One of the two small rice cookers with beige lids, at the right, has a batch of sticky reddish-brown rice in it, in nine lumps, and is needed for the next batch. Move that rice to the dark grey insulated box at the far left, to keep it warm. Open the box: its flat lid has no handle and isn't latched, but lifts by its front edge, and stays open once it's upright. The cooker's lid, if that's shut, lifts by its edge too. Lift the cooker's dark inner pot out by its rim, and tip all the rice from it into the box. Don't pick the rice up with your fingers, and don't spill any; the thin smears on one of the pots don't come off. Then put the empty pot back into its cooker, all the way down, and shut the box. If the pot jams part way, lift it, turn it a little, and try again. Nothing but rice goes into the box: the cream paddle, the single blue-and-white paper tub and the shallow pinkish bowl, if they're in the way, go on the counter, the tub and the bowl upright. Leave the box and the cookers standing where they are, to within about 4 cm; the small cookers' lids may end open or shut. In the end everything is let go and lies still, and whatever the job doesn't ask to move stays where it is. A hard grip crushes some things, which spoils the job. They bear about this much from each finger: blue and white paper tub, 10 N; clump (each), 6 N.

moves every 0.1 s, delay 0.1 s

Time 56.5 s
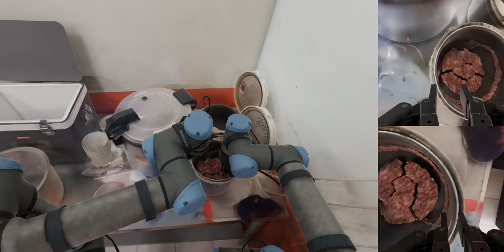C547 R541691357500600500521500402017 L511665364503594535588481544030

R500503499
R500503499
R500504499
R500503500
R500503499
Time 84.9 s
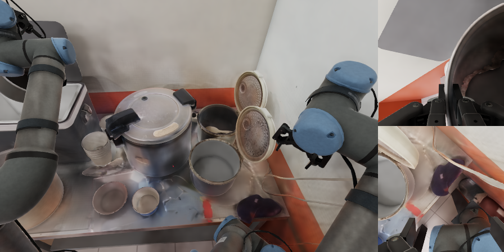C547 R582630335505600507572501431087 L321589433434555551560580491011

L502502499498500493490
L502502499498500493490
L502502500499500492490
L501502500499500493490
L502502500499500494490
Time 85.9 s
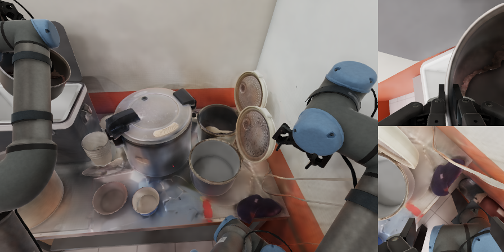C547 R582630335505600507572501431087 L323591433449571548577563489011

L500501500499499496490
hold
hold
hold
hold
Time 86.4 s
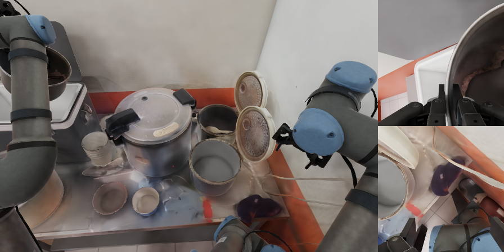C547 R582630335505600507572501431087 L324591433453574547581558488011

L504500500
L516499501501500498490
L534498502501501496490
L553496500502501494490
L569496498502501493490
L583496494503500491490
L594495489502500490490
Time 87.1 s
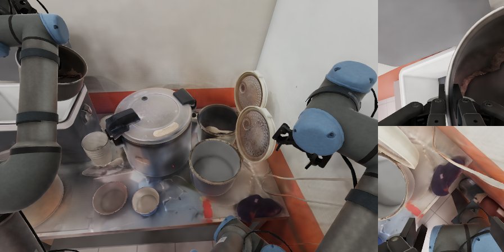C547 R582630335505600507572501431087 L341591434458576549584553489011

L602496482502500489490
L606498474501500488490
L608500464501499487490
L607502455500499487490
L604504446499499487490
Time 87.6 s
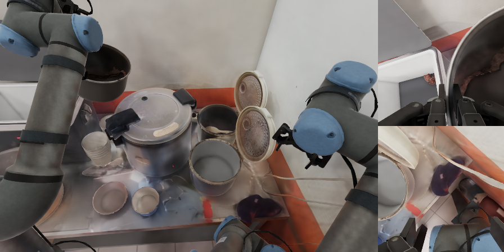C547 R582630335505600507572501431087 L393590425474582552593535491011

L597506439498499488490
L589509432498498488490
L579512428497498489490
L568514425497498489490
L557516425496498490490
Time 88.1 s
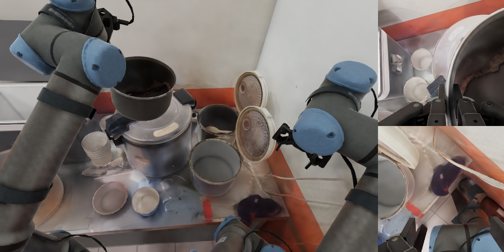C547 R582630335505600507572501431087 L437595397489587549598517493011

L546517427496497491490
L536519431496497493490
L528519436497497494490
L520520441497497495490
L514519448497497495490
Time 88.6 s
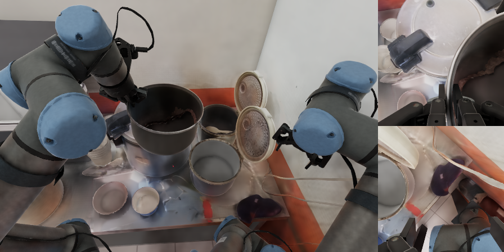C547 R582630335505600507572501431087 L456602369498590544600505496011

L509518456497498496490
L505516464498498497490
L503513472498498498490
L501510480
L500506488
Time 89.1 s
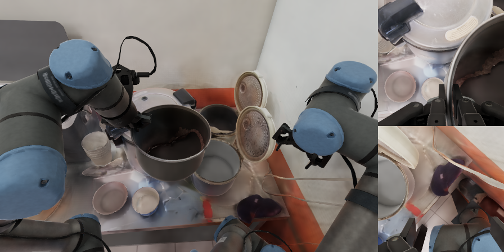C547 R582630335505600507572501431087 L461610349501592540600499500011

L499503494
hold
hold
hold
hold
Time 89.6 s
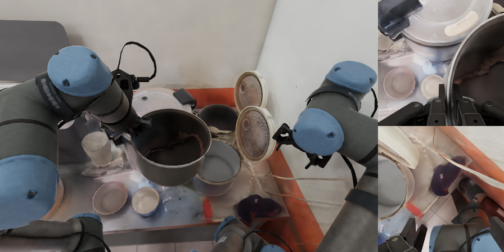C547 R582630335505600507572501431087 L461612346502592540600498500011

hold
hold
hold
hold
hold
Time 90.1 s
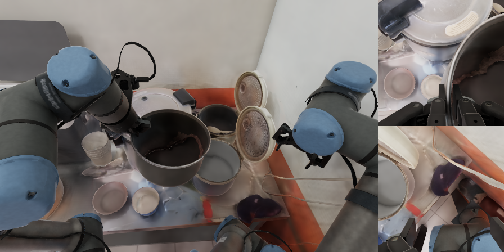C547 R582630335505600507572501431087 L461612346502592540600498500011

hold
hold
hold
hold
hold
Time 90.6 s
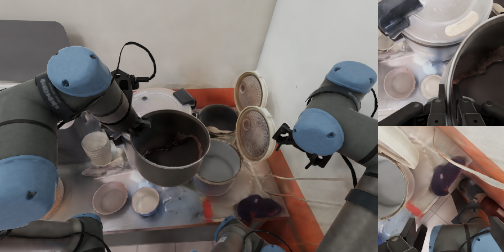C547 R582630335505600507572501431087 L461612346502592540600498500011

hold
hold
hold
hold
hold
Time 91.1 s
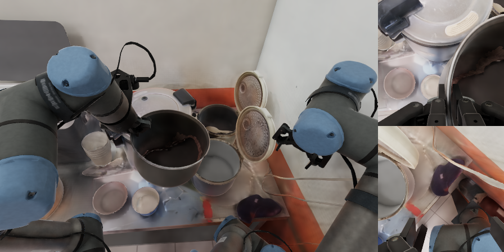C547 R582630335505600507572501431087 L461612346502592540600498500011

hold
hold
hold
hold
hold
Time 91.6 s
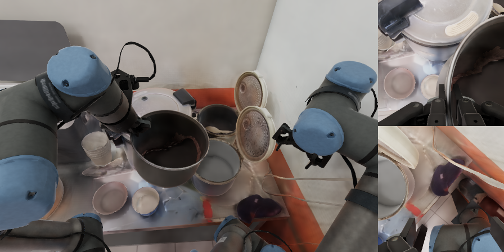C547 R582630335505600507572501431087 L461612346502592540600498500011

hold
hold
hold
hold
hold
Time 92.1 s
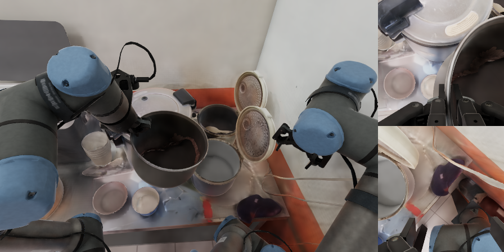C547 R582630335505600507572501431087 L461612346502592540600498500011

L505502503500499499490
L519510510501496498490
L539523519502491496490
L556537526502487495490
L566548530503485493490
L569558532503483492490
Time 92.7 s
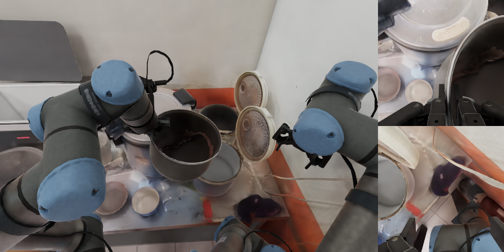C547 R582630335505600507572501431087 L476621354502591542599492512011

L567564531504482491490
L561567528503482491490
L552565524503483492490
L541559519503486493490
L530547514503489494490
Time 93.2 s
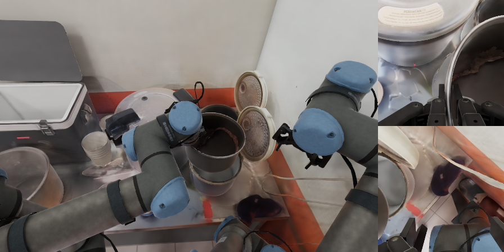C547 R582630335505600507572501431087 L503650368501588548590478538011

L518530508502493496490
L508513504500497498490
L502504501
hold
hold
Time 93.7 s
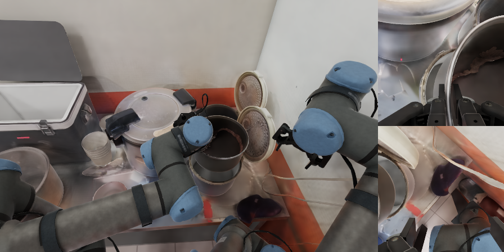C547 R582630335505600507572501431087 L509660371501587550586473544011

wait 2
L500504501
L499508502
L499511503
L499509503
L500509502500501501490
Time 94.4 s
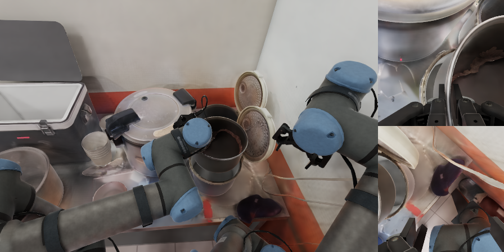C547 R582630335505600507572501431087 L509663371501587550586473544011

L499510502
L499511502
L499511502
L500507501
L500508501
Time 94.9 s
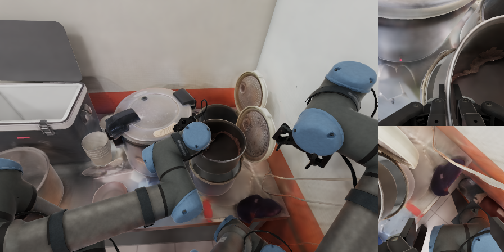C547 R582630335505600507572501431087 L509667372501587550586474544011

L500509500
L500511500
L500511500
L501511500
L500510500
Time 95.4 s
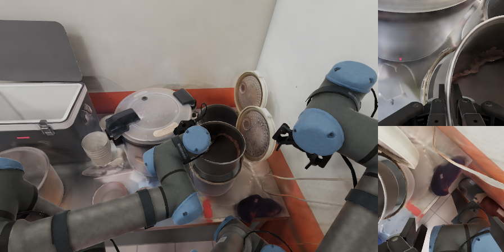C547 R582630335505600507572501431087 L509671372501587550586474544011

L500509500
L500510500
L500511500
L500511500
L500511500
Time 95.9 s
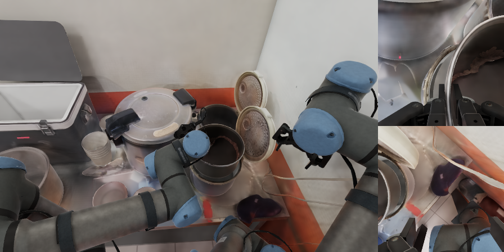C547 R582630335505600507572501431087 L509676372501587550586474544011

L500509500
L500509500
L500510500
L500512500
L500511500
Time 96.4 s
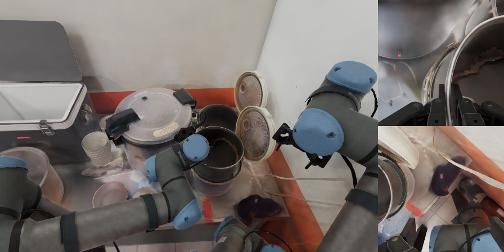C547 R582630335505600507572501431087 L509681372501587550586474544011

L500511500
L500509500
L500510500
L500510500
L500511500
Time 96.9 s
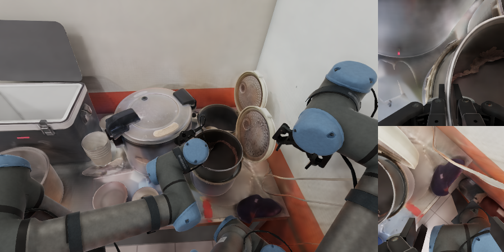C547 R582630335505600507572501431087 L509685372501587550586474544011

L500511500
L500511500
L500510500
L500508500
L500508500500501501490
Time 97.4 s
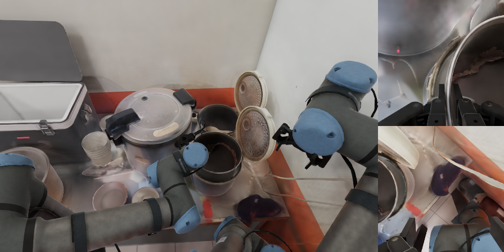C547 R582630335505600507572501431087 L509690372501587550586474544011

L501507500499501502490
L501507500
L501506500
L500506500500500501490
L500505500
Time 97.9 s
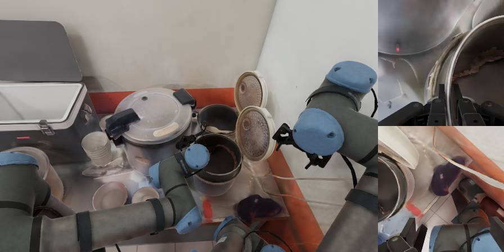C547 R582630335505600507572501431087 L509693372500587549587476543011

L500504501
L500504500499500501490
L500504500
L500503500499500502490
L500503500
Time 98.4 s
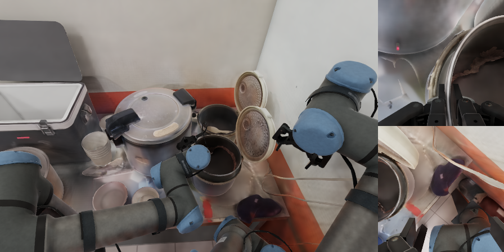C547 R582630335505600507572501431087 L509695372499588548587477543011

L500503500
L500503500
L500504500
L500504500500500501490
L500503500
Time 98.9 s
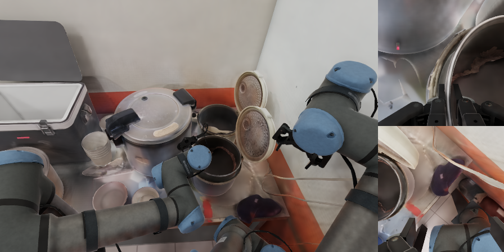C547 R582630335505600507572501431087 L510696373498588548588478543011

L500503500
L500503500499500501490
L501503500
L500503500
hold
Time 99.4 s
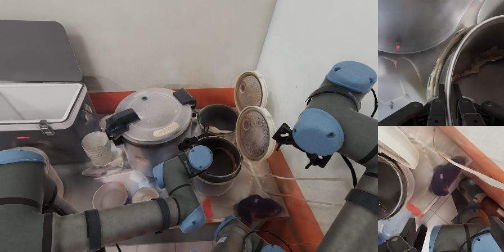C547 R582630335505600507572501431087 L510697373497588547588480543011

hold
hold
hold
L500500500500500501514
L500500500500500501510
L500500500500500501510
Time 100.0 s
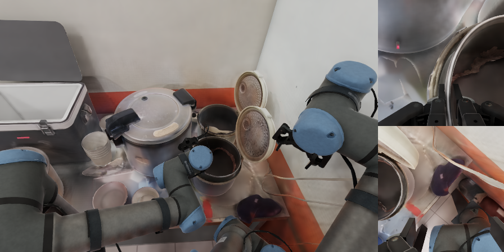C547 R582630335505600507572501431087 L510698373497588547588480543014

hold
hold
hold
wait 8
L500491500
L500482500
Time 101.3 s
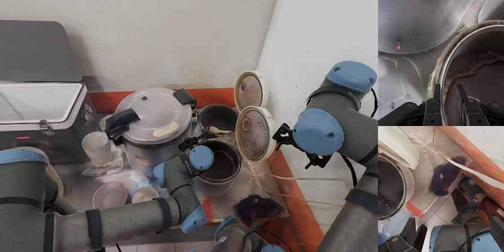C547 R582630335505600507572501431087 L510698373496588547588481543021

L500474499
L500474499
L500471498
L500468498
L500464498
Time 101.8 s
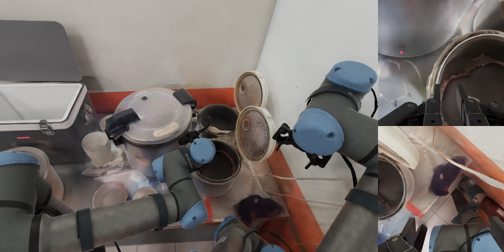C547 R582630335505600507572501431087 L510687372496588547588481543021

L500463498
L500475499
L500489499
hold
hold
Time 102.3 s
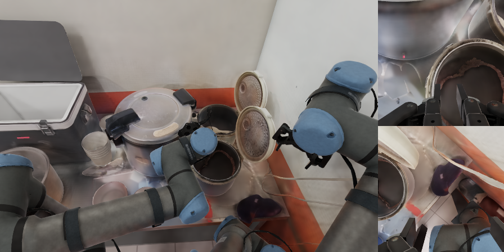C547 R582630335505600507572501431087 L510676372496588547588481543021

L500498503
L501494511502500499500
L503487524504501498500
L504481539506502498500
L503474552507503499500
L500469565509503499500
L495463575512503500500
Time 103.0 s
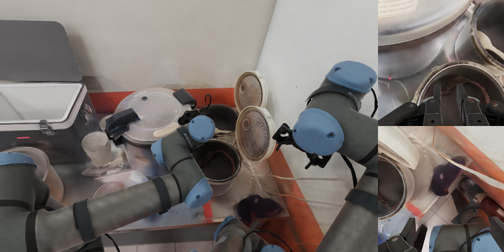C547 R582630335505600507572501431087 L511669384499585553588476540021

L487458585514503501500
L476454593515502502500
L464450599516500504500
L451448602518499506500
L437446601519497509500
